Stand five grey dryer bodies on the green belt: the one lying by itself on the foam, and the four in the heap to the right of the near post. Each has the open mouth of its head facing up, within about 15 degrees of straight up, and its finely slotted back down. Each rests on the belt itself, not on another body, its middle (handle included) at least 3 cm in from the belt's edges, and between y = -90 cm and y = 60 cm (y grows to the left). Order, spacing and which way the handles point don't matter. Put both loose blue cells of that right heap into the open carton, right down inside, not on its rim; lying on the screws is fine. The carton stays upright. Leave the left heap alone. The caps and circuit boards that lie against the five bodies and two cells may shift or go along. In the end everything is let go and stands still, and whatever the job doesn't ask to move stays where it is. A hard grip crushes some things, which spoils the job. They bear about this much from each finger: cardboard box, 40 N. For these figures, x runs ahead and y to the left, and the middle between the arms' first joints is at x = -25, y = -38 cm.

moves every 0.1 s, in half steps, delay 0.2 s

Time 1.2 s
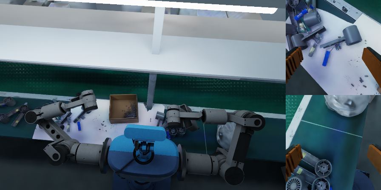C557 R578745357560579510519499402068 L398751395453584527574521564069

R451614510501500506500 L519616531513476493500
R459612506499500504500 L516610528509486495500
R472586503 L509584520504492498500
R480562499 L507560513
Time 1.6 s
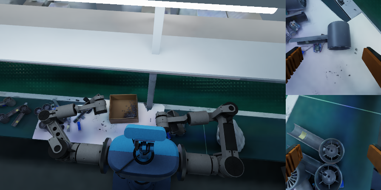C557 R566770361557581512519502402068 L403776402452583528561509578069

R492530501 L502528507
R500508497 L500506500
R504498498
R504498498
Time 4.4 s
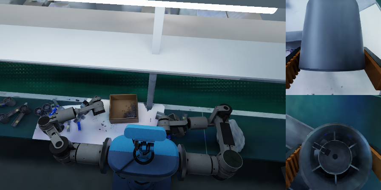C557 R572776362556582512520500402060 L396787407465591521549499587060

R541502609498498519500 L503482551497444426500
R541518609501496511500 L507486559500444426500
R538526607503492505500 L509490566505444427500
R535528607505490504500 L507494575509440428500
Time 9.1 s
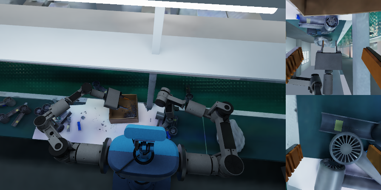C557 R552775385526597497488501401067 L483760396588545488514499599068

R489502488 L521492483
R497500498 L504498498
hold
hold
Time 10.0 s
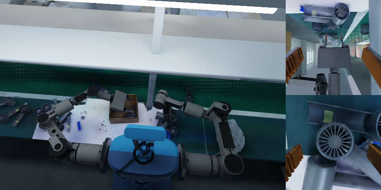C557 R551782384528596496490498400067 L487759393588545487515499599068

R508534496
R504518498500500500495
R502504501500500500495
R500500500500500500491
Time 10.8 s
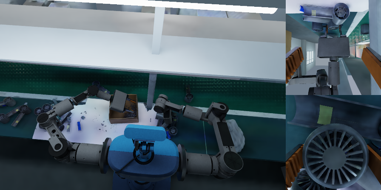C557 R552790383528596496491498400058 L487759393588545487515499599068

R500500500500500500495
R500500500500500500505
R501480498
R501460498
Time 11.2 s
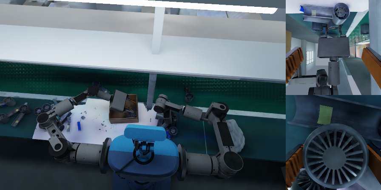C557 R552790383528596496491498400058 L487759393588545487515499599068

R489434494497500510500
R476416486494498523500
R449424477493502551500
R426440471489508575500
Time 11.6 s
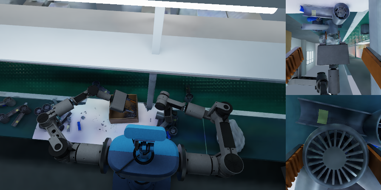C557 R550777381519598493492494400058 L487759393588545487515499599068

R413452487489516581500
R405460501489522581500
R400468523493528579500
R402474542496534576500
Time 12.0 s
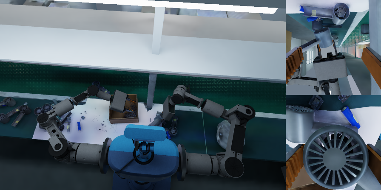C557 R527765379453587488489480403058 L487759393588545487515499599068

R410486549496534566500
R419494553496536556500
R440502539498524534500
R463508524499510514500
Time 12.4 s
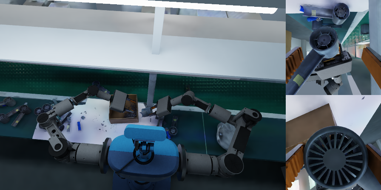C557 R509762388419558502477471407058 L487759393588545487515499599068

R481504511499504504500
R494502501
hold
hold
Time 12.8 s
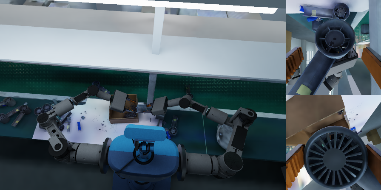C557 R505763391415553506475469408058 L487759393588545487515499599068

hold
L516508500502500504500
L530514501504498508500
L544522499502498507500
L554530497
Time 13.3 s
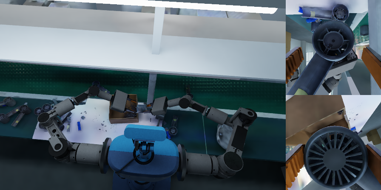C557 R505763391415553506475469408058 L490760394587548489514498599068

L543526494
L528516494
L512508497502498501495
L503502500500498500495
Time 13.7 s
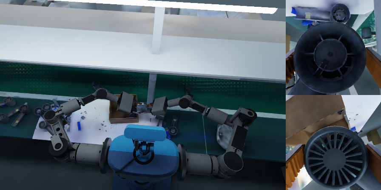C557 R505763391415553506474469408058 L499765393586549489514498599068

L500500500500500500491
L500500500500500500491
L500500500500500500491
L500500500500500500495
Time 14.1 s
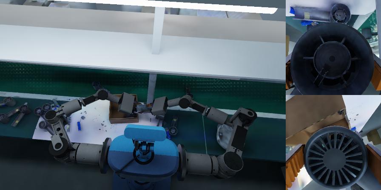C557 R505763391416553506474470408058 L500765392586549489514498599060

L500500500500500500495
L500500500500500500495
L500500500500500500505
hold
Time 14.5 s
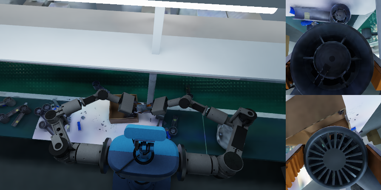C557 R505763391416553506474470408058 L500765392586549489514498599060

hold
R500500500500500500514
R500500500500500500510
hold
hold
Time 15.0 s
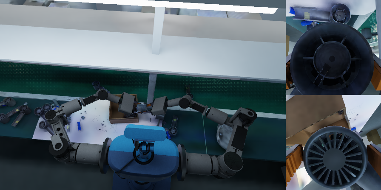C557 R505763391416553506474470408067 L500765392586550489514498599060

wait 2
R511492499 L482498501503502500500
R524484496 L462496503
R537480483484506498500 L457484525535504507500
R544476471468512492500 L462474544567506512500
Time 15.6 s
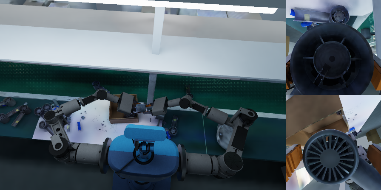C557 R507762390415553505475469409067 L496765393586550490514497599060

R546484465453520485500 L470476553579512520500
R547496461442526482500 L475478557584516526500
R547502461442528482500 L476482565583520530500
R547506461441530481500 L475486570579522535500
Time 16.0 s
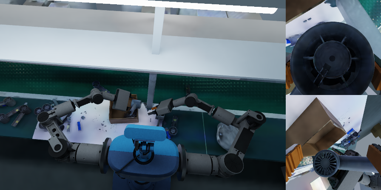C557 R516759382421561497458442430067 L489761403578561514527447580060

R550510463442532479500 L472492580574524541500
R552514467443532478500 L471496587571526546500
R554518471442532477500 L467504599564528551500
R554522471442532477500 L466512603560528556500
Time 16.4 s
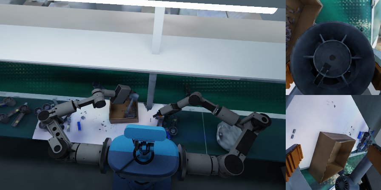C557 R529762373430570484433428481067 L482759424561568542564427525060

R553526476446532475500 L464524607555530559500
R553526478447532473500 L460532611550532563500
R554526484447534470500 L460540611541528561500
R554528490447534470500 L462546608534526560500
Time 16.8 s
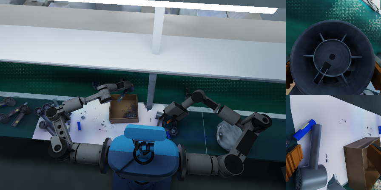C557 R539766369438573472422442523067 L474763446542570558589458485060

R552532493448534469500 L463556604522520546500
R552534496449534467500 L463562598513514531500
R554536497457528471500 L467566589506506518500
R554538497464524474500 L470570583
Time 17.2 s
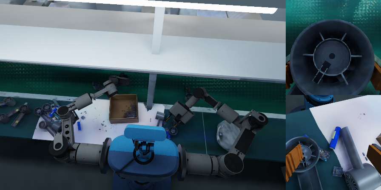C557 R551773367445573458425480563067 L464775470526571566594498465060

R541530494480514484500 L479554558
R529522495492504494500 L483538538
R515512497 L495518516
R504504498 L502504501
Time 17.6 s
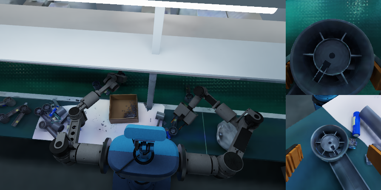C557 R560780366450571451431501572067 L458787484524571566594500466060

hold
hold
hold
R492514494 L499506502
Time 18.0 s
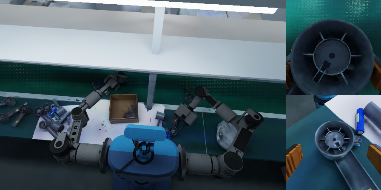C557 R561780366450571451431502573067 L459787484524571566594500466060

R482528488502500501500 L500512500
R476542478 L500514500
R473554473 L500518500
R479542478 L500514500
R486528486 L503510500
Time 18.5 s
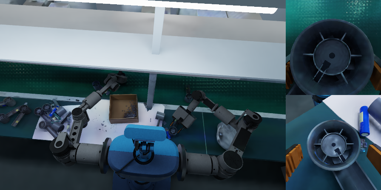C557 R555790362449571452431500572067 L459790484524571566594499466060

R492514494500500500495 L500506500502502501514
R498504499500500500495 L500502500502502501509
R500500500500500500491
R500500500500500500491
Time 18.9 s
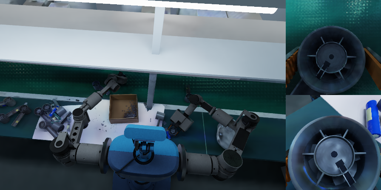C557 R554792360449571452431500572063 L459791484525571566594500465068

R500500500500500500491
R500500500500500500491
R500500500500500500493
R500500500500500500495
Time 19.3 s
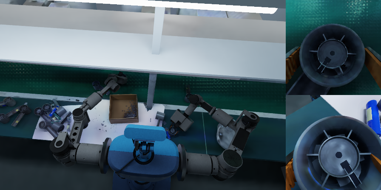C557 R554792360449571452431500572054 L459791484525571566594500465068

R500500500501500498495
R500500500500500500505
hold
R500480500 L498494496
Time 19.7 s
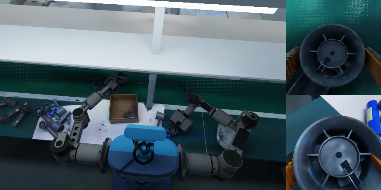C557 R554792360450572452431500573054 L459791484525571566594500465068

R502458501 L493488492
R506458551510526490500 L490480487
R510466597518552481500 L492476481
R511476621521564483500 L487466472
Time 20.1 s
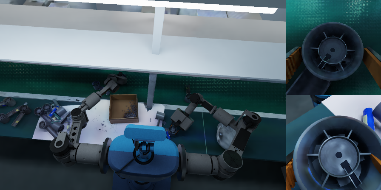C557 R555786367447576462442501582054 L458789481525571566593500465068

R508484631523570487500 L483456463
R502492632521564493500 L486446473502498501500
R497498628516556500500 L491442485
R487502628509550505500 L497448495
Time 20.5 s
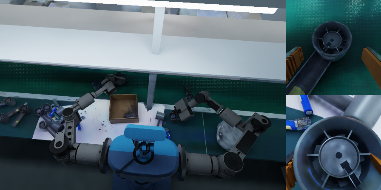C557 R556782396444583502489491599054 L456779475524571567594501465068

R480504627508546509500 L497456500
R465510621500542516500 L500470500
R452516615495538522500 L501482498
R449520593490524523500 L501492498
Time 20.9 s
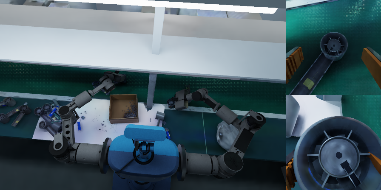C557 R551784424442577525525489596054 L456770475524570567594501466068

R447524573487510523500
R463516547490504515500
R476508527497500508500
R490504513
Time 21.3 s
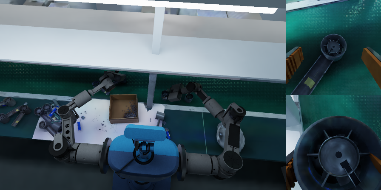C557 R543788437434571525534499594054 L456770475524570567594501466068

R494502501
hold
hold
hold
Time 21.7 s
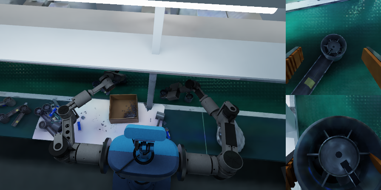C557 R542788439433570525534500594054 L456770475524570567594501466068

R502510501
R500520503
R499520502
R498518499
R500510500501502498514
R498502499500502500514
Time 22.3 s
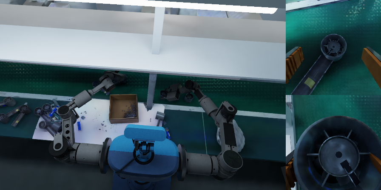C557 R542792439433571524534500594054 L456770475524570567594501466068

hold
hold
hold
hold
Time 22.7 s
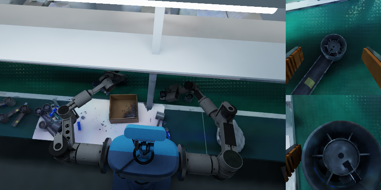C557 R541792439434570525534499594067 L456770474524570567594501466068

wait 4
R517484498
R531468497
R546454481
R555446460497500498500
R538468423494500498500
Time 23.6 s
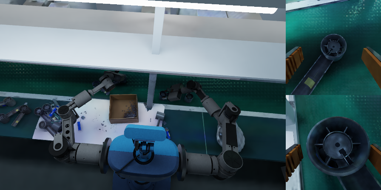C557 R547787436433570524534501594067 L456770474524570567594501466068

R512494389492500501500
R502504379493500502500
R498504378495500503500
R494506385496498505500
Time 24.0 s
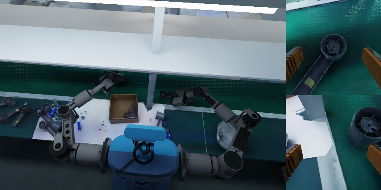C557 R550782415433571520534506594067 L456770474524570567594501466068

R495506394496498505500
R497504423
R499502450499500502500
R500500477
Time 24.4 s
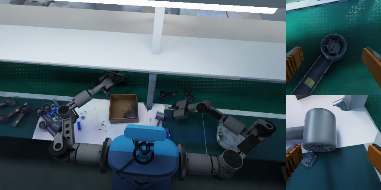C557 R548783392430570517532509594067 L456770474524570567594501466068

R502500497
hold
hold
hold
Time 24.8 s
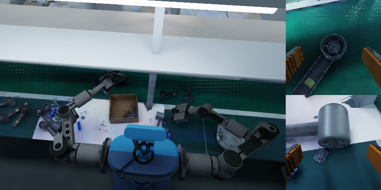C557 R549783390430570517532510594067 L456770474524570567594501466068

R488514503496498502500
R478528505493496502500
R468544505
R461554507
R466542504
R477528500
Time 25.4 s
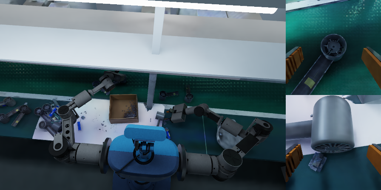C557 R542793392429569514531513594067 L456770474524570567594501466068

R490514500500498500495
R497502500500498500495
R500500500500500500491
R498500499500500500491
